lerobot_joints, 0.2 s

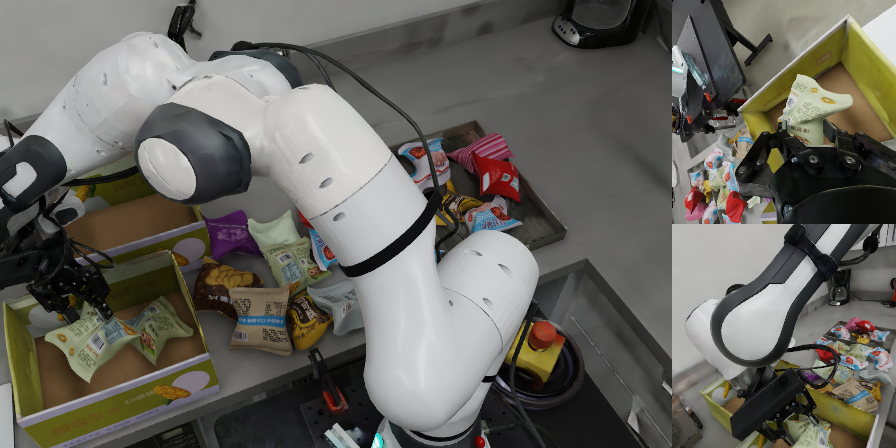R joints 30 49 14 -86 -1 104 77, 404 407 161, -48 -20 -86, 45 78 -43, 62. Camera -301 267 1103, 59 -25 -76, -40 -92 -1
{"j1.pos": 30.3, "j2.pos": 48.5, "j3.pos": 13.5, "j4.pos": -86.0, "j5.pos": -1.2, "j6.pos": 103.7, "j7.pos": 77.4, "grip.pos": 71}

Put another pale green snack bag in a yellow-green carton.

{"j1.pos": 33.0, "j2.pos": 60.2, "j3.pos": 13.1, "j4.pos": -76.2, "j5.pos": -1.7, "j6.pos": 104.7, "j7.pos": 79.1, "grip.pos": 71}
